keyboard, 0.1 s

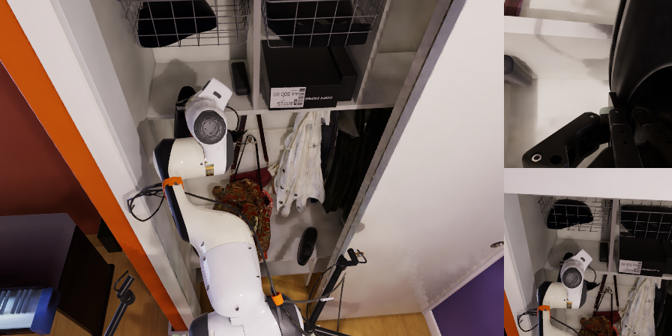R -168 652 806, -24 47 85, -96 -1 -26, 6. Camera 1720, 0 77 64, 100 0 0

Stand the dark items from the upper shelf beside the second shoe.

> d3 s5 x6
